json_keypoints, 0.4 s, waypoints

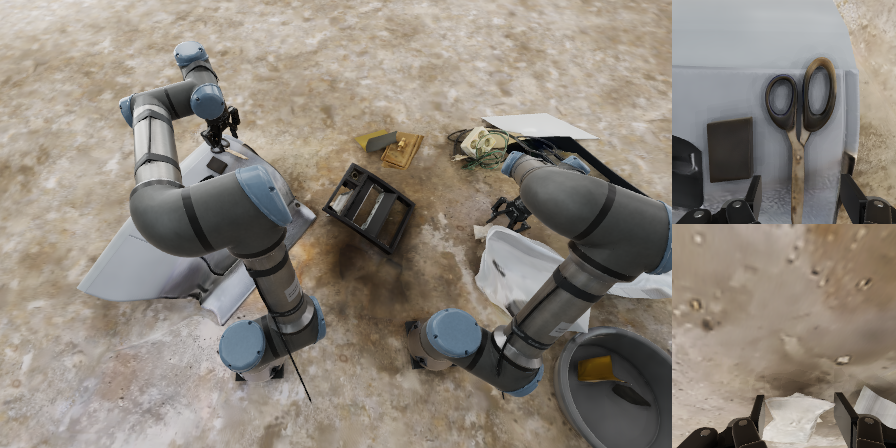R 375 -563 26, -23 53 -82, -95 -32 5, 57. L 631 348 252, 0 0 -100, 82 -57 0, 64. Camera -118 36 1047, 47 -3 -88, -6 -100 0
{"right": {"points": [402.0, -626.5, 123.5, 411.1, -550.4, 23.4, 338.5, -575.0, 27.6]}, "left": {"points": [631.2, 348.2, 372.4, 665.5, 323.9, 252.3, 596.6, 372.2, 252.4]}}

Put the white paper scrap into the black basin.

{"right": {"points": [425.2, -623.0, 150.1, 415.2, -553.5, 51.1, 380.8, -565.1, 53.0]}, "left": {"points": [631.2, 348.2, 372.3, 665.5, 323.9, 252.3, 596.6, 372.2, 252.3]}}
